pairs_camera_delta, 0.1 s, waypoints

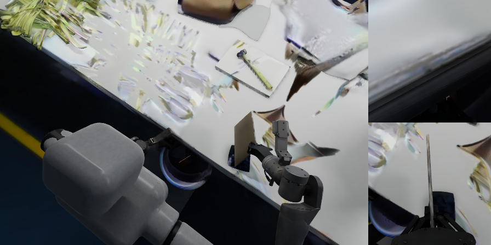R 266 84 755, -7 -30 95, 99 9 10, 4. L -60 104 1155, 67 -10 73, 50 79 -35, 9. Camera 1014, 0 -30 -95

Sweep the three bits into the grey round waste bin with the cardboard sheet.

R: position x=+48 y=+28 z=-7 rotation rx=-1.3 ry=+4.3 rz=+12.2 grip=-4 | L: position x=+0 y=+0 z=+0 rotation rx=+0.0 ry=+0.0 rz=-0.1 grip=-9
